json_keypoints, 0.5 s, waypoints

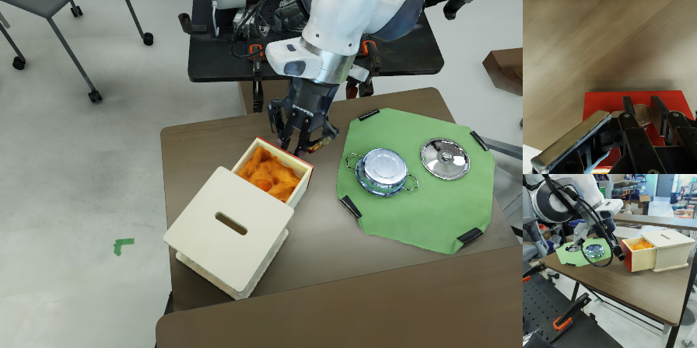R 577 -58 57, 35 -23 -91, 54 84 0, 24. Camera 924 -115 642, -46 1 -89, 0 100 1
{"arm": {"points": [534.8, -30.8, 165.8, 565.2, -76.1, 56.8, 588.9, -39.6, 56.9]}}

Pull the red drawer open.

{"arm": {"points": [536.4, -31.5, 166.0, 571.9, -68.9, 56.9, 585.4, -48.0, 57.0]}}
